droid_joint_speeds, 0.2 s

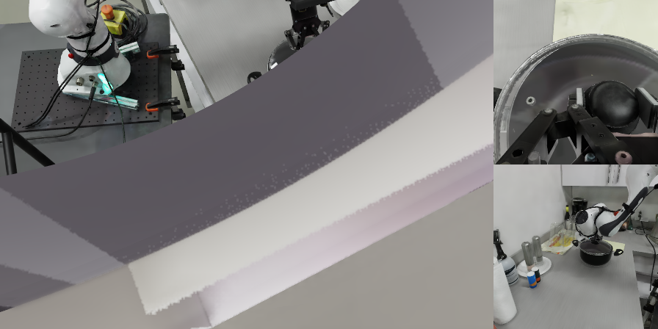R joints -8 35 18 -109 -74 116 -43, 631 -60 152, 17 -73 -67, -98 -22 -1, 52. Camera 366 -777 1100, 4 38 -92, 100 -9 0

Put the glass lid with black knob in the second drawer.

[0.01, 0.01, 0.00, 0.02, 0.00, -0.02, 0.00, 0.86]
